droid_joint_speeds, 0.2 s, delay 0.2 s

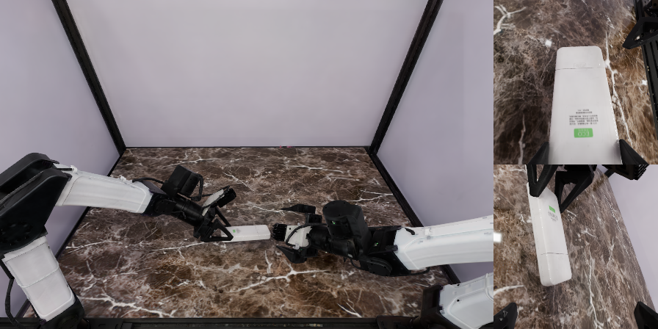R joints 61 76 25 25 4 -46, 216 -93 125, 55 71 -44, 74 -16 66, 94. L joints -39 100 52 -5 42 15, 232 61 88, -9 -81 -58, -91 -17 38, 54. Camera -173 2 678, 76 1 -65, 0 -100 0

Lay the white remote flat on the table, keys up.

[-0.43, 0.30, 0.21, 0.44, -0.55, -0.92, 0.00, -0.22, 0.13, -0.32, 1.27, -0.45, -2.24, 0.56]
